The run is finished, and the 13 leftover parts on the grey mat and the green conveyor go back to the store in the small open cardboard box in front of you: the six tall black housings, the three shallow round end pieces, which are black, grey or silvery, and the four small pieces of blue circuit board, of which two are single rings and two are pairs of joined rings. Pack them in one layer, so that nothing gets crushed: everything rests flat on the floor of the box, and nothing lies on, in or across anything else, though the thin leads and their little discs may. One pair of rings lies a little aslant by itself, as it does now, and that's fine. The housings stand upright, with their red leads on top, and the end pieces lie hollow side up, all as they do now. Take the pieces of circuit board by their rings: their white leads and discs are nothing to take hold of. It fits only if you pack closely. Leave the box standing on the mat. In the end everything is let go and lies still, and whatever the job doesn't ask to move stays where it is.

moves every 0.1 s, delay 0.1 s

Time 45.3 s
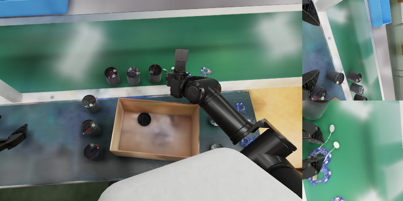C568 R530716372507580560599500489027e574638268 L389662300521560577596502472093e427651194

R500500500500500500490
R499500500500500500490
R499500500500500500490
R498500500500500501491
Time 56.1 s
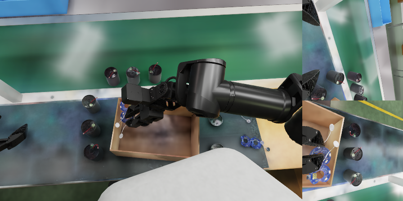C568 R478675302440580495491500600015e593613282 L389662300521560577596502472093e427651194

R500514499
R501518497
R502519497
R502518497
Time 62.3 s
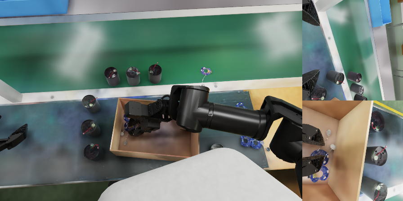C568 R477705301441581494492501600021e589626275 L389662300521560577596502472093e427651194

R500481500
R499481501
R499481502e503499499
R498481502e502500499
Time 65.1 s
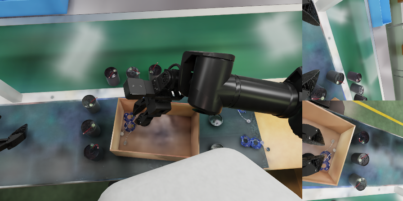C568 R487670302450586488478501597021e594608284 L389662300521560577596502472093e427651194

R514498503501495498500
R515498503501496497500
R515498503501496497500
R514497503502495497500
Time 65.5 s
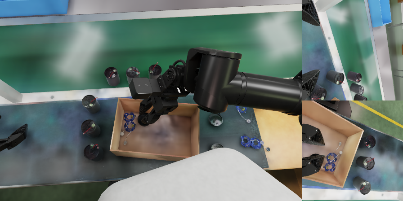C568 R493670303454588485471501596021e597604284 L389662300521560577596502472093e427651194

R515498503502496497500
R514498502501496498500e508496497
R514498502501495498500
R514499501501495498500
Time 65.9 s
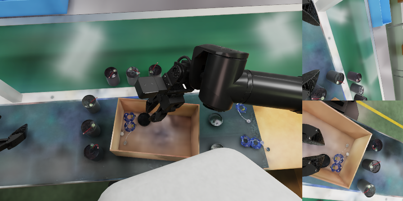C568 R499669304458590484466500594021e600601284 L389662300521560577596502472093e427651194

R515499502501496497500
R515498503502496497500
R514498502502496498500
R514498501501496498500
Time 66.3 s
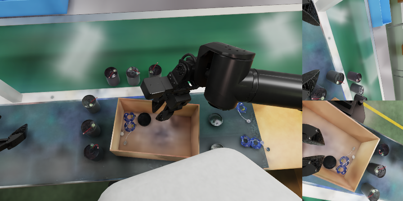C568 R505669305463591483460500592021e603598283 L389662300521560577596502472093e427651194

R514499502501496498500
R514498503502496498500
R515498502502496498500
R515498502501496498500
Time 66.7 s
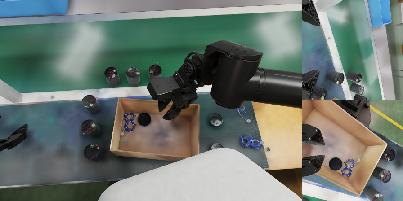C568 R511669306467593483455500589021e606596282 L389662300521560577596502472093e427651194

R515499502501496498500
R514499503502496498500
R514498502501496498500
R514498501501496498500e507501495
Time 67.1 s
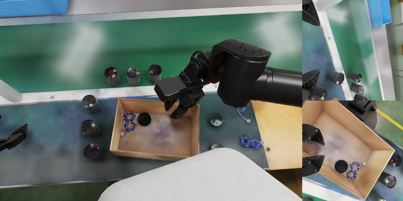C568 R517669306471594483450500587021e609594280 L389662300521560577596502472093e427651194

R515499503502496498500e507501494
R513499501501497498500
R514499501501497498500
R514498502502496499500
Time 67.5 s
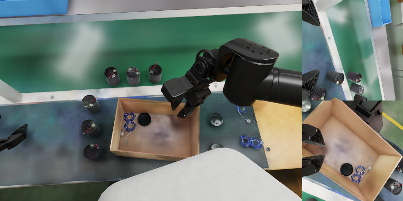C568 R523670307475595483446501584021e612593278 L389662300521560577596502472093e427651194

R515498502502496498500
R514498501501496498500
R513498501501496498500
R515499503502497498500
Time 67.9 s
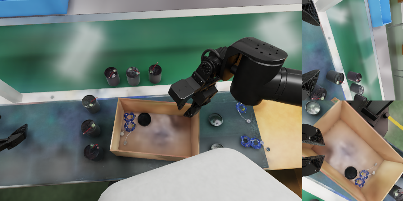C568 R528669308478596483441501581021e615592276 L389662300521560577596502472093e427651194

R515499503502497499500
R515499502501497499500
R514499502501496498500
R514499502502496498500
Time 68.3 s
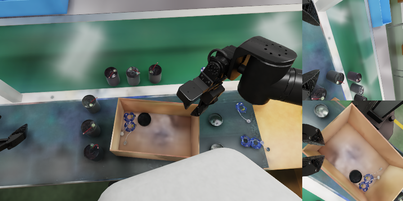C568 R534670309481597484437500578021e618591274 L389662300521560577596502472093e427651194

R515499502502497498500e508503492
R515499502502497498500e508504492
R512500501501497499500
R513500501501497499500
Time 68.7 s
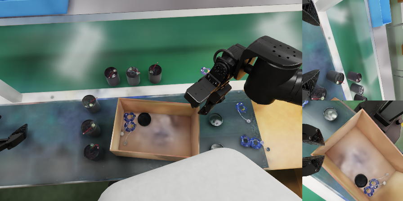C568 R541670310485598486434500575021e620591271 L389662300521560577596502472093e427651194

R514501502501497499500
R515502502501497499500
R515502502502497499500
R515502502502497498500
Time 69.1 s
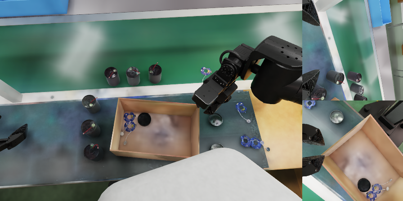C568 R546671311487598487431500572021e623591269 L389662300521560577596502472093e427651194

R514501502501497498500
R514502502501497499500
R515503503502497499500
R514504502502497499500
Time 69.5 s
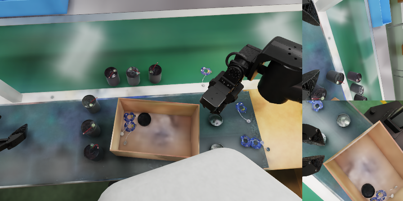C568 R552672311490599489427500569021e625590267 L389662300521560577596502472093e427651194

R513504502502497499500
R513505502501497498500
R513506501501497498500
R513507501501497499500e505505493
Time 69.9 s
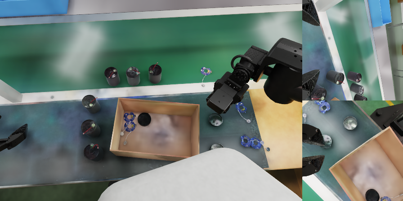C568 R557674313492599491424500565021e627590264 L389662300521560577596502472093e427651194

R513507501501498499500e505506492
R512508501502498499500
R510509501502497499500
R510509501501497499500
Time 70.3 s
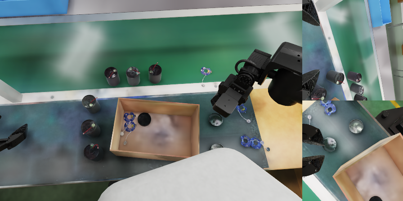C568 R563677313494600493422500563021e628592262 L389662300521560577596502472093e427651194

R510510500501497499500
R510511501
R508512500501498499500
R508512500501497499500
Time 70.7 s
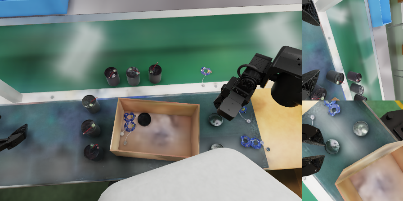C568 R566681314496600495420500560021e629593261 L389662300521560577596502472093e427651194

R507512499501497499500
R505507500
R502507499501498500500
R502508500
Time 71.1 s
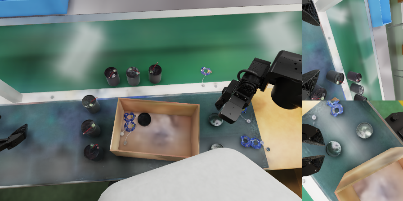C568 R569685314497600496418500557021e629594260 L389662300521560577596502472093e427651194

R504510499500498499500
R503509500
R501508500501498500500
R501507499
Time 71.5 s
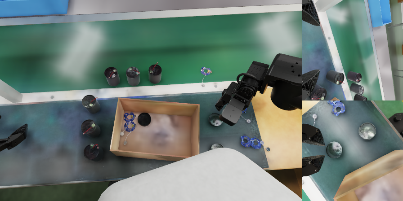C568 R570689315498600497417500555021e629594260 L389662300521560577596502472093e427651194

R501505498
R501505499500499499500
R500505500
R499505499501499500500
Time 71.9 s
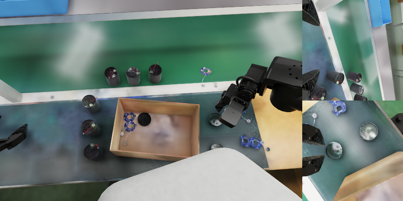C568 R571691315499600498416500554021e629595260 L389662300521560577596502472093e427651194

R499504499
R499504498500499500500
R499504499
R499504500500498500500
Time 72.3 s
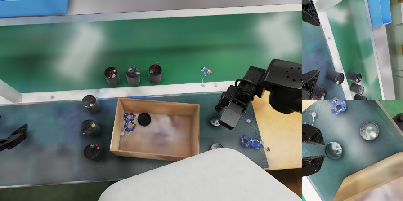C568 R571693314499600499416500554021e628596260 L389662300521560577596502472093e427651194

R499504500
R499504500
R499504499501499500500
R499504499
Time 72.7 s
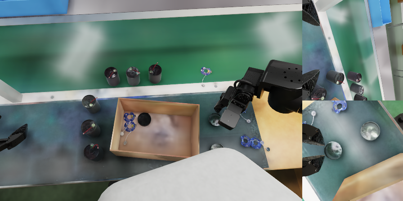C568 R571695315500600499415500553021e628596261 L389662300521560577596502472093e427651194

R499503498
R499503499500499500500
R499503500
R499502499
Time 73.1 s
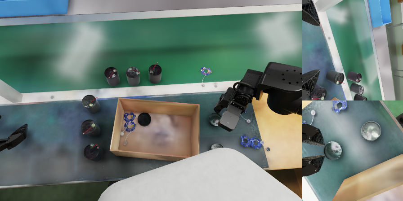C568 R571696315500600500415500552021e628597261 L389662300521560577596502472093e427651194

Re500505498
hold
hold
hold
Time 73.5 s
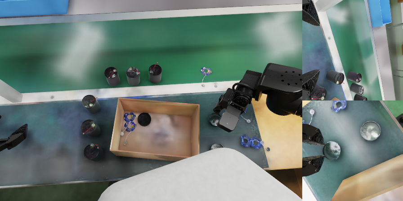C568 R571697314500600500414500552021e628598261 L389662300521560577596502472093e427651194

hold
hold
hold
hold
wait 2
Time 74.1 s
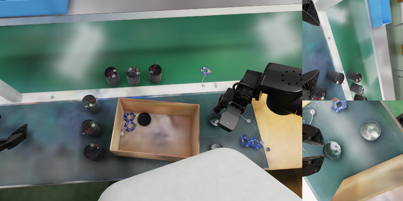C568 R571697314500600500414500552021e628598260 L389662300521560577596502472093e427651194

hold
R500506500500500500540
R500512501500500500540
R499514500500500500540
R499515499500499499524
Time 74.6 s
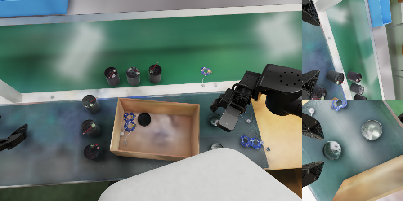C568 R571699315500600500414500552053e627599261 L389662300521560577596502472093e427651194

R500515499500500500513
R500514499500500500505
R501510499
R499509500
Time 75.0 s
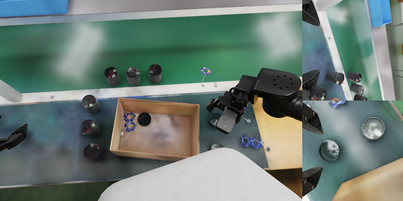C568 R571704315500600500414500551071e626601262 L389662300521560577596502472093e427651194

R499509501
R499510499
R500509499
R500509499
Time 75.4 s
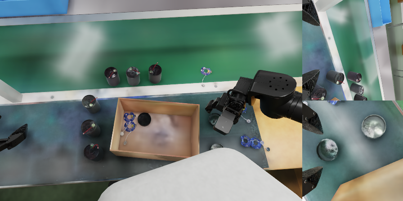C568 R571708315500600500414500551071e625602262 L389662300521560577596502472093e427651194

R500505500
R499505499
R499506500
R499507499
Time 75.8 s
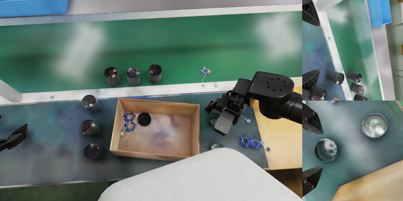C568 R571710315500600500414500551071e625603263 L389662300521560577596502472093e427651194

R500506500
R500505500
R500505500
R499505499
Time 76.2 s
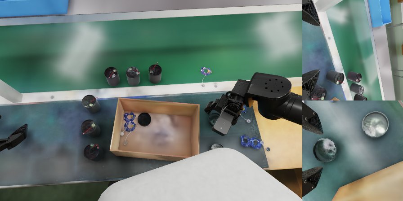C568 R571712315500600500414500551071e624603263 L389662300521560577596502472093e427651194

R499505499
R499505499
R500506500
R500505500
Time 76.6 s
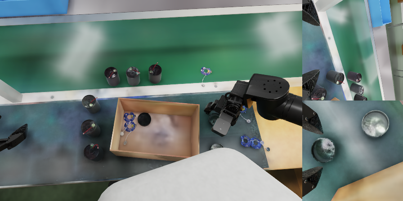C568 R571713315500600500414500551071e624604263 L389662300521560577596502472093e427651194

R500505499
R499505499
R499505499
R499503500
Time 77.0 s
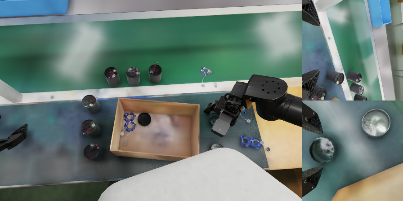C568 R571715315500600500414500551071e623605264 L389662300521560577596502472093e427651194

R500502500
Re500505498
Re500505498
hold
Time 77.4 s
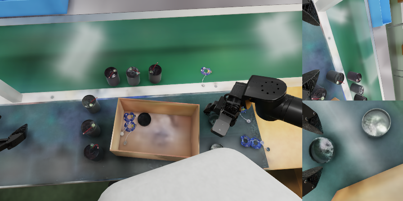C568 R571715315500600500414500551071e623606263 L389662300521560577596502472093e427651194

hold
hold
hold
hold
hold
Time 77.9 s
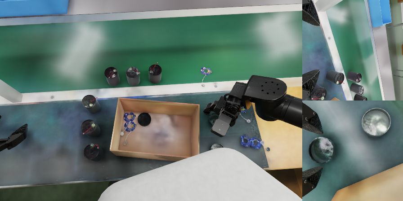C568 R571715315500600500414500551071e623606263 L389662300521560577596502472093e427651194

hold
hold
R500500500500500500494
R500500500500500500494
R500500500500500500488
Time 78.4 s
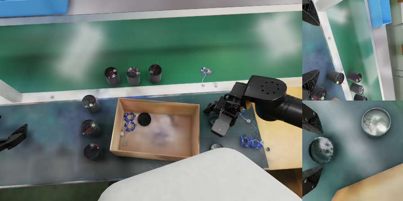C568 R571715315500600500414500551069e623606263 L389662300521560577596502472093e427651194

R500500500500500500488
R500500500500500500488
R500500500500500500488
R500500500500500500488
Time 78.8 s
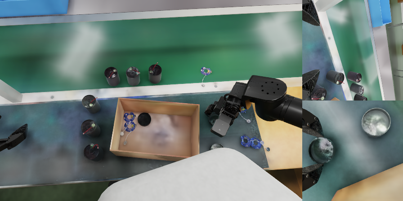C568 R571715315500600500414500551058e623606263 L389662300521560577596502472093e427651194

R500500500500500500494
R500500500500500500494
R500494500500500500494
R499488500500500500504
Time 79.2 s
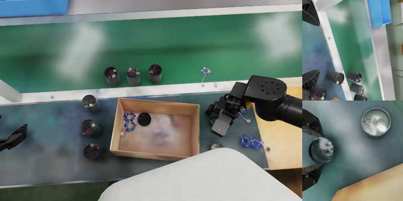C568 R571715315500600500414500551058e623606263 L389662300521560577596502472093e427651194

R499484501
R499483502
R499484502500501500500
R499484502
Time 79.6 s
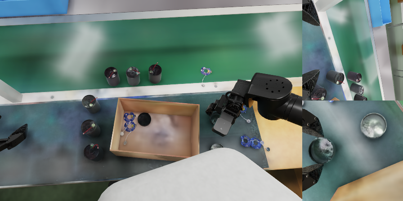C568 R571710314501600500414501551058e625604262 L389662300521560577596502472093e427651194

R498483502501501501500
R498483501501502500500
R498484500
R496484500
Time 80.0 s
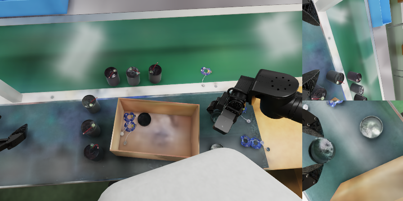C568 R570704314501600500415501553058e626602261 L389662300521560577596502472093e427651194

R497484501500501501500
R497484501
R497484501501502500500
R495484500
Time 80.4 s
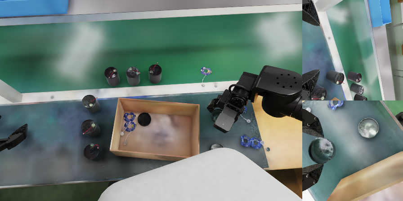C568 R569698314500600499416501554058e627600261 L389662300521560577596502472093e427651194

R494484500
R495484500500501500500e502501497
R495485500501502500500e502501496
R494486499
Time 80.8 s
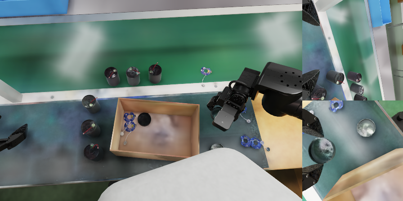C568 R567692314501600500417501555058e628599260 L389662300521560577596502472093e427651194

R495486498500501501500
R496485499
R495485500500502500500
R494485499
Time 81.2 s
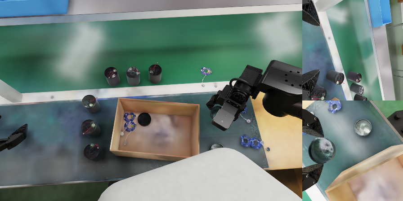C568 R565687312500600500418500557058e628598259 L389662300521560577596502472093e427651194

R492485499
R492485499501501500500
R492485499
R492486499500501501500
